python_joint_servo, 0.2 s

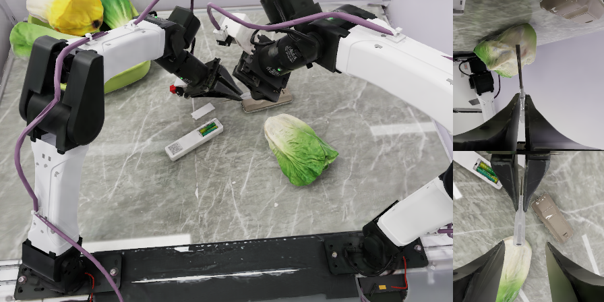R joints 31 88 75 -40 -12 -32, 320 -90 179, 40 47 -79, 89 -42 20, 50. L joints -30 129 102 -50 47 -94, 346 -49 110, -22 -71 -67, 88 -44 18, 8. Camera -130 9 715, 48 -4 -87, -8 -100 0
right.servo_j([0.543, 1.537, 1.307, -0.706, -0.202, -0.567])
right.gripper.move(0.050)
left.servo_j([-0.521, 2.258, 1.783, -0.870, 0.815, -1.642])
left.gripper.move(0.008)

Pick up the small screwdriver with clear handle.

left.servo_j([-0.512, 2.264, 1.811, -0.866, 0.846, -1.656])
left.gripper.move(0.000)
